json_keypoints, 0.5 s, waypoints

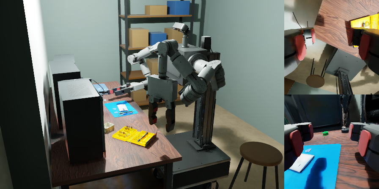R 460 -395 97, 95 30 -6, 28 -94 -20, 106. L 379 458 174, -1 -1 -100, 39 -92 1, 106. Camera 935 1680 852, -32 -88 -34, -94 34 0
{"right": {"points": [345.4, -430.5, 103.2, 442.1, -335.8, 109.0, 477.5, -454.1, 84.3]}, "left": {"points": [379.9, 459.8, 294.1, 403.7, 400.3, 174.7, 354.8, 516.5, 173.6]}}

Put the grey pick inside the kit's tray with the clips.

{"right": {"points": [329.9, -450.1, 82.1, 434.3, -364.1, 72.7, 457.0, -486.3, 52.1]}, "left": {"points": [380.0, 460.1, 294.0, 404.6, 401.2, 174.6, 353.9, 516.3, 173.5]}}
